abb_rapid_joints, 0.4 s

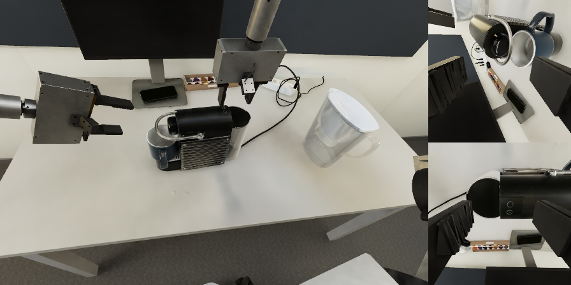R joints 50 48 -21 -81 110 83 -115, 603 -255 290, 15 -1 -99, 8 100 0, 70. L joints 16 60 -50 -97 -71 52 97, 624 42 263, 19 -84 -50, -11 49 -86, 72. Base. Head -20 52. Camera 212 -19 640, 57 -29 -77, -33 -94 10
T_ROB_R: MoveAbsJ [50.1,48.0,-21.0,-81.0,110.2,82.8,-115.3], vmax, fine, tool0;
T_ROB_R: g_MoveTo 70.1;
T_ROB_L: MoveAbsJ [15.7,59.6,-49.6,-97.3,-71.2,51.6,97.0], vmax, fine, tool0;
T_ROB_L: g_MoveTo 71.8;
Set_base [0.0,0.0,0.0];
Set_head [-20.0,51.9];

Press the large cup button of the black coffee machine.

T_ROB_R: MoveAbsJ [56.6,36.2,-23.8,-92.1,109.9,85.2,-116.0], vmax, fine, tool0;
T_ROB_R: g_MoveTo 72.0;
T_ROB_L: g_MoveTo 71.6;
Set_base [0.0,0.0,0.1];
Set_head [-19.8,51.9];
